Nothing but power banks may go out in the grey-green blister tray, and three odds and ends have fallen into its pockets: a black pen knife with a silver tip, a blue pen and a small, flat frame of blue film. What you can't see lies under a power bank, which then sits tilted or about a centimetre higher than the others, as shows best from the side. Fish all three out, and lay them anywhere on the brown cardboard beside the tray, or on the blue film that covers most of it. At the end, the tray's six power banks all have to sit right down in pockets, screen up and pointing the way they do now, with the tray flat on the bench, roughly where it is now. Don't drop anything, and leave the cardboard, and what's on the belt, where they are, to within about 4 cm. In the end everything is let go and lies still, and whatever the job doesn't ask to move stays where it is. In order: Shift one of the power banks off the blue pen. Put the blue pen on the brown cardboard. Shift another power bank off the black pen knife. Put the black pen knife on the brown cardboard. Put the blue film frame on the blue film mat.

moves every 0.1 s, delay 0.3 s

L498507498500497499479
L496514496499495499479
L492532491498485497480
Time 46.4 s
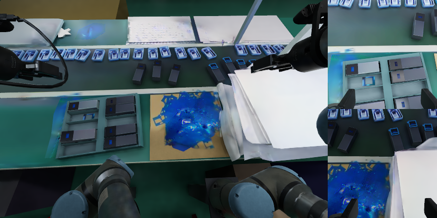C562 R583583331497587550600499507088 L410586325501588547600498503088

L489544488496477496500
L487555485495466493500
L486556485494461492500
L487556484494457491500
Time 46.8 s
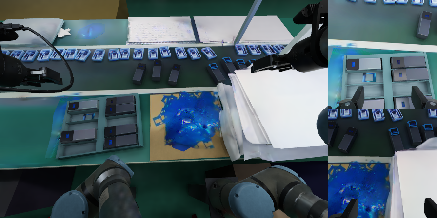C562 R583583331497587550600499507088 L407596322496590544598494519067

L487553485493457492500
L488552485493458492500
L488551486493458491500
L488553485494458491500
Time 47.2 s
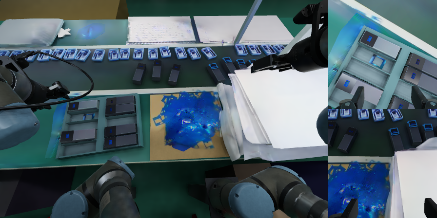C562 R583583331497587550600499507088 L402617316486594532574489567067

L487554485494458491500
L486560483494459492500
L485563483494460492500
L488562485495472495500
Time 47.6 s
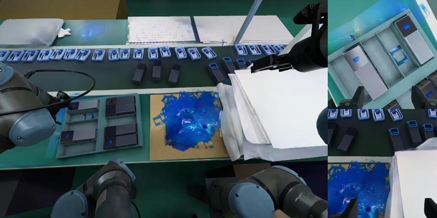C562 R583583331497587550600499507088 L397636311484598515527490596067

L490556488497483497500
L494541493499495499500
L497528496
L500512499
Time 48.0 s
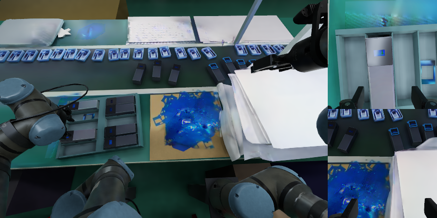C562 R583583331497587550600499507088 L393659305487599503489495599067

L500505500
hold
hold
hold
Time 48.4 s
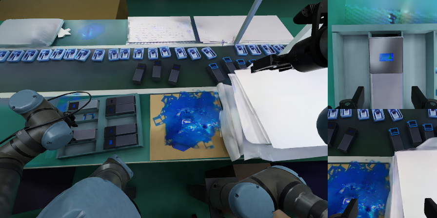C562 R583583331497587550600499507088 L392666304488599503487496599067

hold
L499506501
L499512501500499500500
L500519500
L501520500
L501517499
L501513499
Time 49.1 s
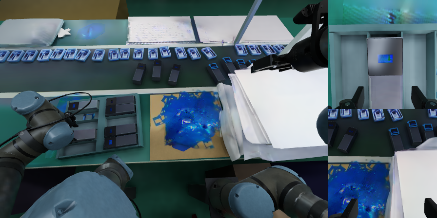C562 R583583331497587550600499507088 L392669305488599503486496599067

L500506499500500500492
L500503499500500500492
L500501499500500500479
L501501499500500500486
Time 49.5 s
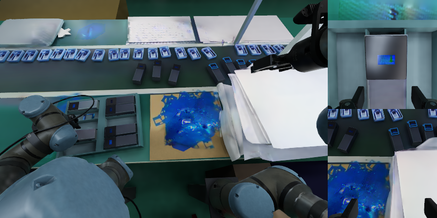C562 R583583331497587550600499507088 L392674305488599503486496599066

L501500499500500500487
L501500499500500500490
L501501499500500500490
L500501500500500500490
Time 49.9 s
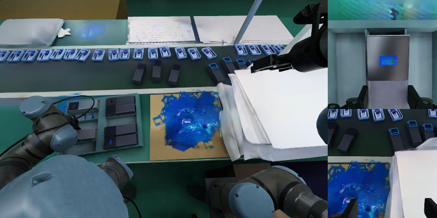C562 R583583331497587550600499507088 L392674305488599503486495599055

hold
L500494500
L500487501
L499476501501500499490
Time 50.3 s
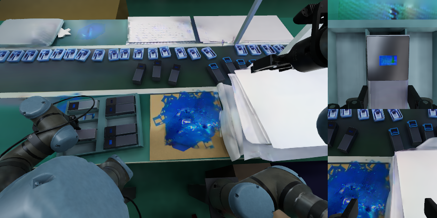C562 R583583331497587550600499507088 L392674304488599503486495599055

L499470501502500498490
L500469492504500496490
L501472483505500495490
L501484466506500494490
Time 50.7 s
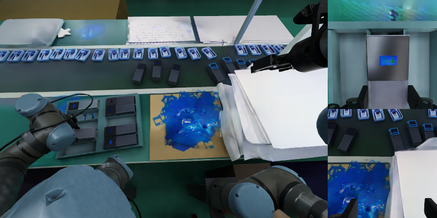C562 R583583331497587550600499507088 L392667304489599504486495599055

L503495456506500493490
L502507464504500496490
L501511480
L501509494
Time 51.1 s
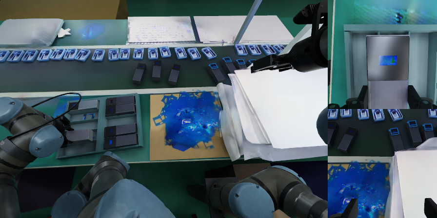C562 R583583331497587550600499507088 L393661294497599510485489598055

L500503498
hold
hold
hold
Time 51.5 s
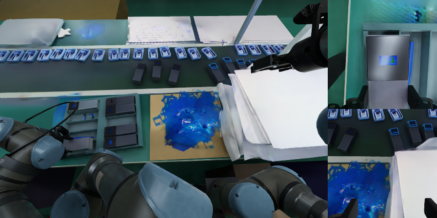C562 R583583331497587550600499507088 L393664289498599512485488598055

hold
L499501499501501500490
L498502498502501500490
L499506498
L500508499
L500509500
L500509500
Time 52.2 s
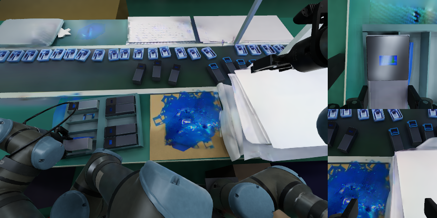C562 R583583331497587550600499507088 L393664288498599514486486598055

L501508500
L501507500
L501505499
L501505499
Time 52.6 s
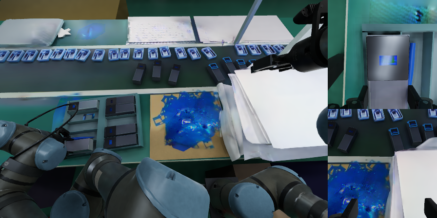C562 R583583331497587550600499507088 L393667288498599514486486598055

L501504498
L500503499
L500503499
L500504500
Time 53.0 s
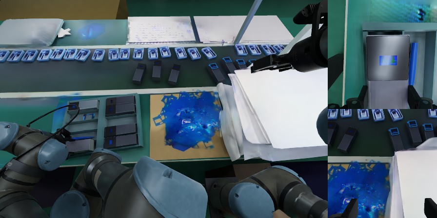C562 R583583331497587550600499507088 L393669288498599514486486598055

L501506501499500499490
L501507501496500499490
L501508502494500499490
L499508502494500499490
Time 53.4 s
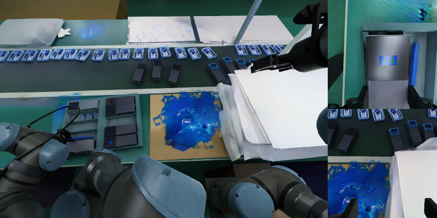C562 R583583331497587550600499507088 L393671288499599513486487598055

L499509501495500499490
L499509501495500499490
L500508501496500500490
L500508501497500500490
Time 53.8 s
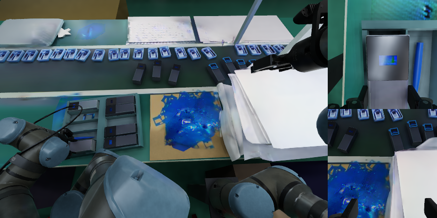C562 R583583331497587550600499507088 L393673289500600507486493599055

L500506500
L501506499
L501503499
hold
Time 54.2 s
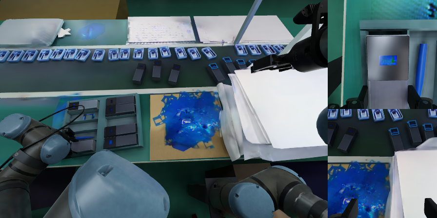C562 R583583331497587550600499507088 L393676289500600503486497599055

hold
hold
L500500500500500499514
L500500500500500499506
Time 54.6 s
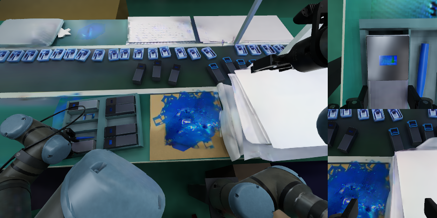C562 R583583331497587550600499507088 L393677289500600503486497599055

L500500500500500500512
hold
L500492500500500500505
L501485500
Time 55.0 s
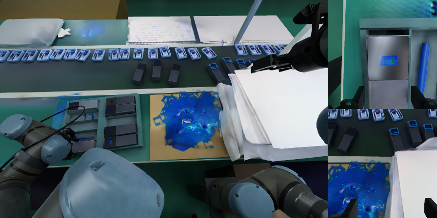C562 R583583331497587550600499507088 L393677289501600503486497599062

L498475508499500500460
L497471514499500500460
L495480531498500501460
L494492543498499500476
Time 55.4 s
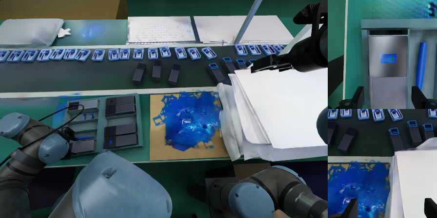C562 R583583331497587550600499507088 L393672289501600502486498599065

L496505538499500500492
L497509524
L499508508
L500504504
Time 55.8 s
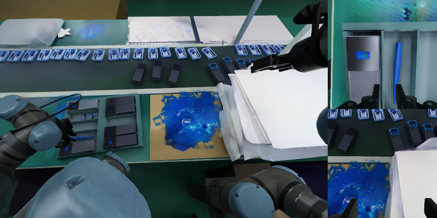C562 R583583331497587550600499507088 L391668302501600500485500599024

hold
hold
hold
L495503499500502500500
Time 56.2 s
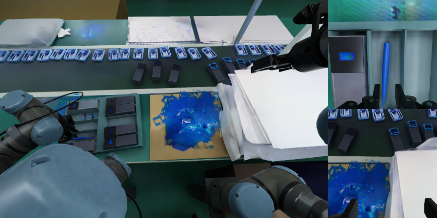C562 R583583331497587550600499507088 L391670304500600500486500599024

L490507499500504500500
L487514498500505500500
L490520497499505500500
L495524498
L498525499
L500523499
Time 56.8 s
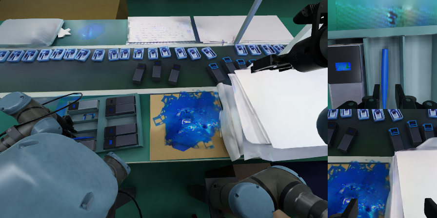C562 R583583331497587550600499507088 L387674304500600500491500600024

L500520499
L500514499
L500511499
L501506499
